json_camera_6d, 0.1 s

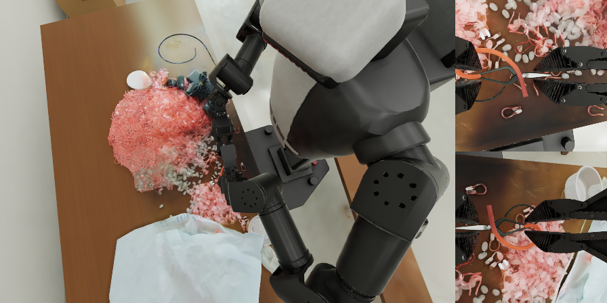R -7 22 868, 10 83 55, -99 14 -4, 8. L 8 103 840, -4 -3 100, 99 -14 4, 10. Camera 943, 0 -28 -96
{"right": {"position": [-0.007, 0.022, 0.868], "rotation": [0.106, 0.545, -0.832, -0.990, 0.138, -0.036], "gripper": 0.008}, "left": {"position": [0.008, 0.103, 0.840], "rotation": [-0.138, -0.990, -0.033, 0.990, -0.139, 0.038], "gripper": 0.010}}

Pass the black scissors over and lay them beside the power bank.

{"right": {"position": [-0.007, 0.021, 0.869], "rotation": [0.106, 0.546, -0.831, -0.990, 0.138, -0.036], "gripper": 0.000}, "left": {"position": [0.008, 0.103, 0.840], "rotation": [-0.138, -0.990, -0.033, 0.990, -0.139, 0.039], "gripper": 0.023}}
